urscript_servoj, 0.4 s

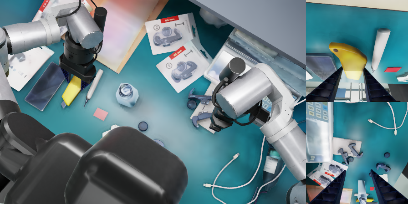R joints -82 -51 62 -102 -86 89 60, 360 -95 200, 0 0 -100, -98 -18 0, 59. L joints -40 65 -54 -86 82 87 60, 232 338 25, -38 -1 -93, 4 -100 0, 49. Camera 87 -59 1286, 18 12 -98, 55 -84 0
servoj([-1.4238, -0.8872, 1.0851, -1.7868, -1.5069, 1.5507, 1.0393]) # right
rq_move(109) # right
servoj([-0.7030, 1.1267, -0.9465, -1.4996, 1.4374, 1.5215, 1.0438]) # left
rq_move(133) # left

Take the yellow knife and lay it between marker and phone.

rq_move(106) # right
servoj([-0.7001, 1.1052, -0.9559, -1.4677, 1.4262, 1.5101, 1.0559]) # left
rq_move(234) # left
